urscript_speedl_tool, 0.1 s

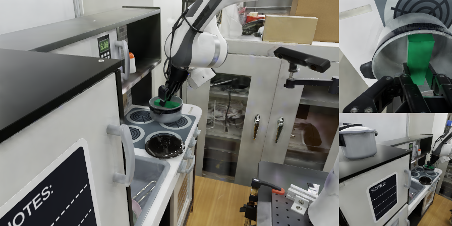R -16 403 872, -33 92 20, -53 -1 -84, 29. Camera 464, 0 46 89, 100 0 0

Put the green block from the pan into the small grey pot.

speedl(in_tool([0.019, 0.000, 0.043, 0.05, 0.07, 0.04]), a=5)
rq_move(255)
